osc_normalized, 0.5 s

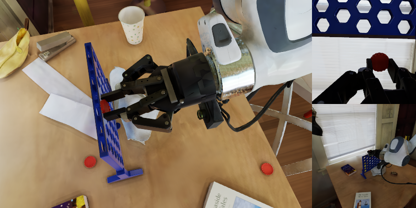R 673 -75 289, 85 -49 -19, 49 87 -3, 31. Camera 714 81 587, -30 -32 -90, -73 68 -1

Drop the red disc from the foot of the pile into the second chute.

[0.069, -0.045, -0.018, 0.002, 0.006, 0.000, 1.00]
